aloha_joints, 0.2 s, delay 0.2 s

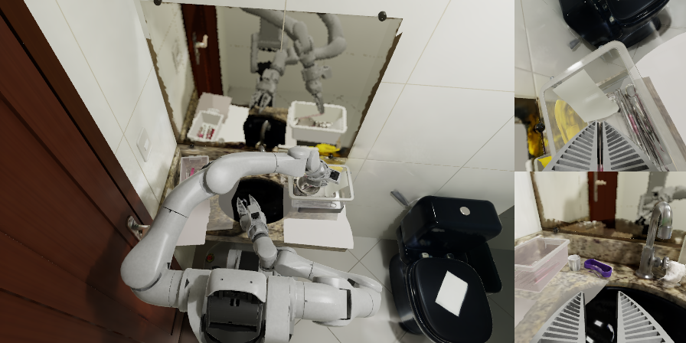R joints -70 -47 -68 -133 47 -16 -55, 486 38 101, 86 34 -37, 37 -93 0, 41. L joints -23 -18 118 -60 -64 33 -30, 556 -302 188, 30 -39 -87, -85 29 -43, 3. Camera -169 -42 1303, 56 3 -83, 8 -100 2
[-0.404, -0.313, 2.067, -1.048, -1.125, 0.568, -0.527, 0.03, -1.228, -0.813, -1.179, -2.320, 0.825, -0.272, -0.963, 0.34]

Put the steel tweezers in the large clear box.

[-0.241, -0.335, 2.040, -0.947, -0.968, 0.534, -0.548, 0.00, -1.228, -0.813, -1.179, -2.320, 0.825, -0.272, -0.963, 0.34]
